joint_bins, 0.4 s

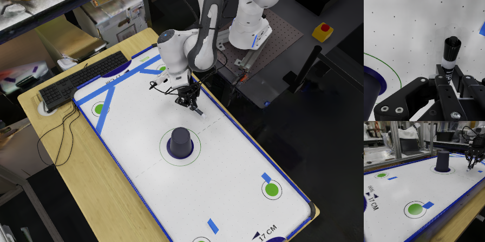R joints -22 15 32 -141 38 152 -124, 455 135 128, -4 40 -92, -99 -10 0, 16. Camera 905 574 1210, -30 -34 -89, -75 66 0

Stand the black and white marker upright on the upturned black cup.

162 105 122 152 1 95 221 0
